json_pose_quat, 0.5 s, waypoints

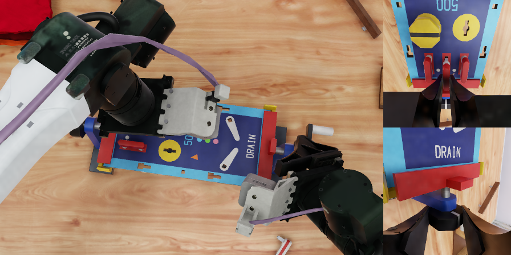R 266 -163 106, 67 41 -62, 70 -9 70, 44. L 304 88 152, -6 -25 -97, -99 13 2, 8. Camera 148 -1 755, 24 0 -97, 0 -100 0
{"right": {"position": [0.266, -0.163, 0.106], "rotation": [0.120, 0.608, 0.663, 0.421], "gripper": 0.044}, "left": {"position": [0.304, 0.088, 0.152], "rotation": [0.103, 0.654, -0.746, 0.074], "gripper": 0.008}}

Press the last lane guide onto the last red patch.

{"right": {"gripper": 0.000}, "left": {"position": [0.304, 0.087, 0.141], "rotation": [0.107, 0.655, -0.745, 0.059], "gripper": 0.000}}
